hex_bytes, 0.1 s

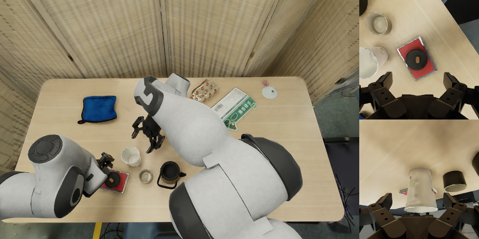R -166 807 266, -52 67 -53, 72 0 -70, 85. L -290 744 128, 0 100 0, -65 0 -76, 85. Camera 895, -1 90 43, 100 1 0

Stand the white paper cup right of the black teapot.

7FC8068007F88048010107FD7FC7FD800800800003
